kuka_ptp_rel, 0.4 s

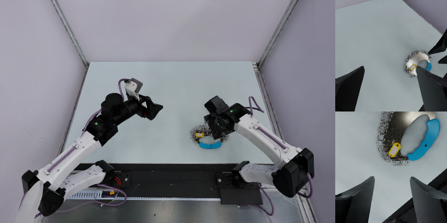R joints 34 69 58 -64 15 101, 209 -174 144, 36 -8 -93, -87 -39 -30, 58. L joints -35 53 47 -5 9 -13, 259 87 287, 71 -68 -18, -63 -73 25, 85. Camera -192 11 952, 52 2 -85, 1 -100 -1

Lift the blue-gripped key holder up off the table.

R: PTP_REL {A1 -4.62, A2 2.68, A3 -5.39, A4 1.97, A5 -6.76, A6 4.66}
R: GRIP(51.6)
